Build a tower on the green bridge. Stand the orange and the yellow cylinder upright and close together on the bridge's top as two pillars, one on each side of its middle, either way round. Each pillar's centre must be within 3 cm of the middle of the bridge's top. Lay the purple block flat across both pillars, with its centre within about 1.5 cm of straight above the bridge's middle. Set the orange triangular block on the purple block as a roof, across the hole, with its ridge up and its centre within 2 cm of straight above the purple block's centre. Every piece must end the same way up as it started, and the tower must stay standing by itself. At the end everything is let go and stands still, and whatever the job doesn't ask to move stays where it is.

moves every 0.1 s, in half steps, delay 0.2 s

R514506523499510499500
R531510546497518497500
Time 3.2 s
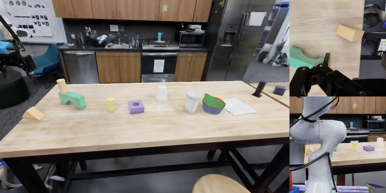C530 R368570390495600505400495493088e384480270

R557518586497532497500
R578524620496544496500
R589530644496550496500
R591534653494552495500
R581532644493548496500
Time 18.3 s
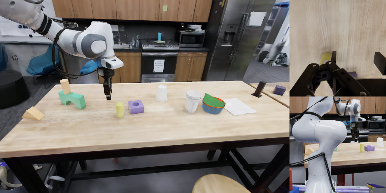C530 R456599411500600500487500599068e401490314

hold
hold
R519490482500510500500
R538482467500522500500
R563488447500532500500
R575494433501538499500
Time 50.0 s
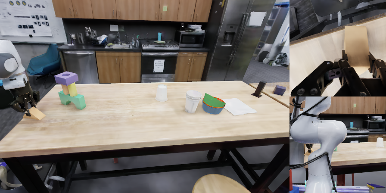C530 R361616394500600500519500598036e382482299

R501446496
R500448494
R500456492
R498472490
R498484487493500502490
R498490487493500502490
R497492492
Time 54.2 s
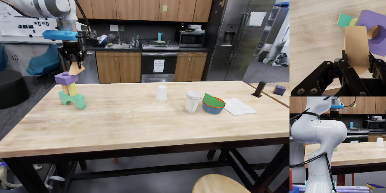C530 R412567428497600498400498509036e392487311

R516510512
R512506508
R504502504
hold
hold
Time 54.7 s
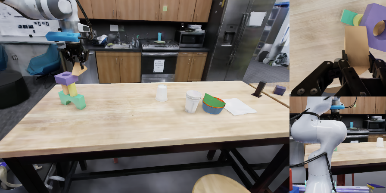C530 R415568430499600499400499509036e392488313

hold
hold
R498500496
R498500496
R497500497
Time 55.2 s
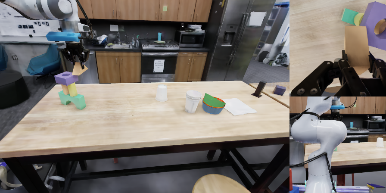C530 R415568430500600499400500509036e392488313

R497500497
R497500497
R497500497
R498500496
R498500496
R498500496
R498500496
R498500496
R498500496
R494490495500478500490
R493480493500456500490
R485476487500438500490
R480474480500430500490
R477478474499426501490
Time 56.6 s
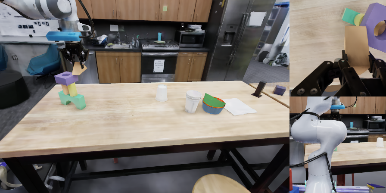C530 R414567431500600500400500499036e392488313

R474484469499424501490
R474490466499424501490
R472492465497424500490
R472494465497424500490
R473496468499424501490
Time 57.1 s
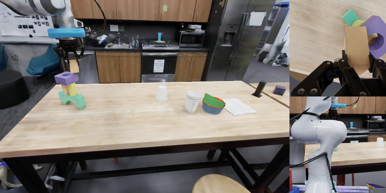C530 R409564428500600501410501456036e391486309

R473498468499424501490
R474500469499424501490
R474506472499424501490
R476512473500426500490
R483520480501448501490
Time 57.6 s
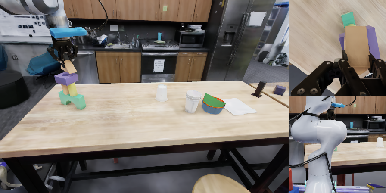C530 R404564424500600499439500421036e389484305

R489526488501468501490
R497520495504482501490
R500512500504490501490
R501504501504492501490
R501498501504494501490
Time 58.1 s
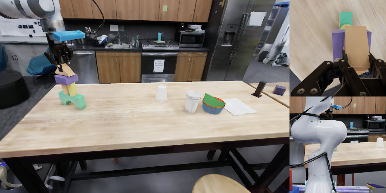C530 R401568420500600498460498408036e389484303

R501496501504494501490
R501496501504496501490
hold
hold
hold
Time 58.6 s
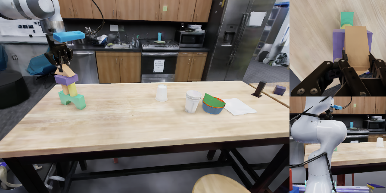C530 R401568421501600499462499407036e389483303

hold
hold
hold
hold
hold
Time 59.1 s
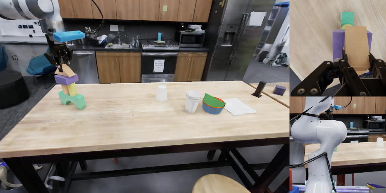C530 R401568420501600500463500407036e388483302

hold
hold
hold
hold
hold
R499504504
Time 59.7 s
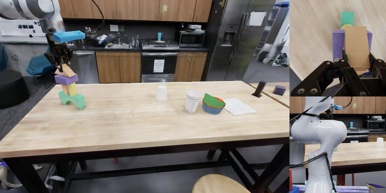C530 R401568420500600500463500407036e389483302

R499508507
R499508507
R499508507
R499508507500500500533
R499508507500500500533
R499506507500500500533
R499506504500500500524
R499502504500500500515
R497500503500500500505
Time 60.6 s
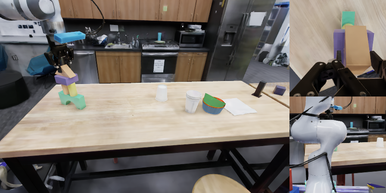C530 R401569421500600500463500407058e389483303

hold
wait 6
R500462500
R501428499
R501388496497500500521
R501362490496500499521
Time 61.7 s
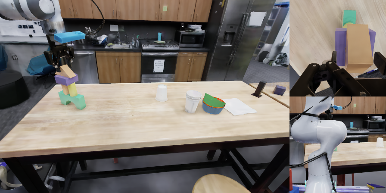C530 R401567422500600501463501407068e389483303

R501390487496500499518
R499432486497500500508
R499474486
R501496484494500500500
R501502484493500499500
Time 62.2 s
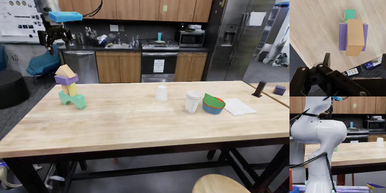C530 R401549423500600503463502407089e388483302

R501502484494500500500
R502500489
R501498493
R501498496
R503496497
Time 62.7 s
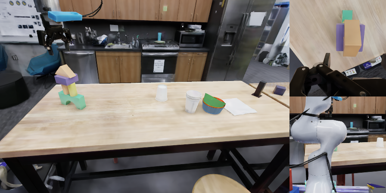C530 R400549422500600500463500407089e388483302

R501496499
hold
hold
hold
hold
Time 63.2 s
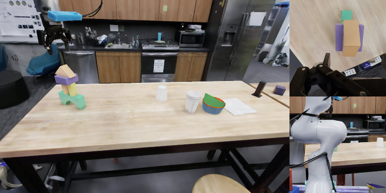C530 R400549421500600500463500407089e388483302

hold
hold
hold
hold
hold
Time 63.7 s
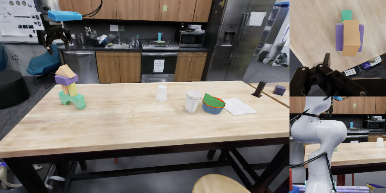C530 R400549422500600500463500407089e388483302

hold
hold
hold
hold
hold
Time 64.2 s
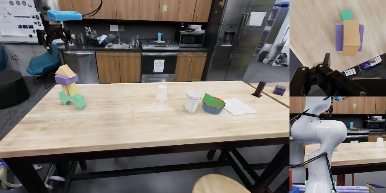C530 R400548421500600500463500407089e388483302

done
